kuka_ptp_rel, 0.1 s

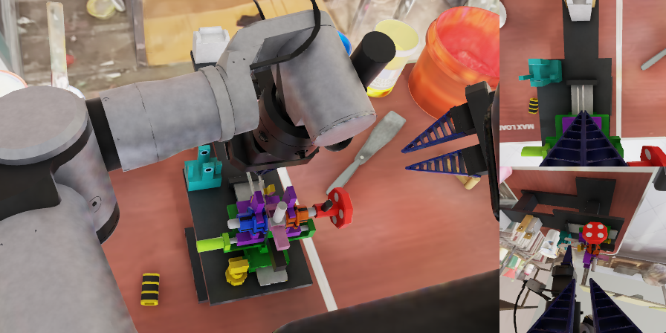R joints -38 -116 42 -133 -147 31 2, 297 -165 362, 26 62 -74, -96 8 -27, 21. L joints -83 30 -64 -97 64 93 9, 389 -9 238, 27 -1 -96, -4 -100 0, 2. Camera 38 198 856, 49 -26 -83, -28 -95 14

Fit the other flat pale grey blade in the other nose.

R: GRIP(22.0)
L: PTP_REL {A1 -0.70, A2 0.38, A3 -1.27, A4 0.00, A5 0.49, A6 -1.11, A7 -0.42}
L: GRIP(0.0)
